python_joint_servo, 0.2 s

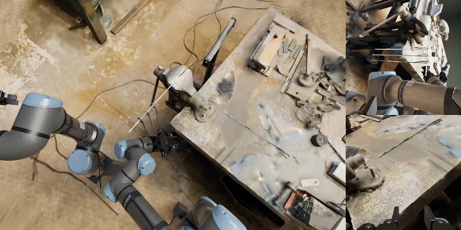R joints -7 -91 -114 -97 50 143, 349 -19 158, 59 -49 -64, -71 -70 -11, 37. L joints 20 -95 -76 -158 78 86, 91 613 390, 48 -72 -50, 23 -45 86, 88. Camera 195 -110 1311, 22 15 -96, 56 -83 0
right.servo_j([-0.130, -1.585, -1.997, -1.697, 0.865, 2.492])
right.gripper.move(0.037)
left.servo_j([0.351, -1.659, -1.325, -2.758, 1.364, 1.496])
left.gripper.move(0.088)

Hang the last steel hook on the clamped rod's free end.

right.servo_j([-0.492, -1.716, -1.866, -1.560, 1.031, 2.257])
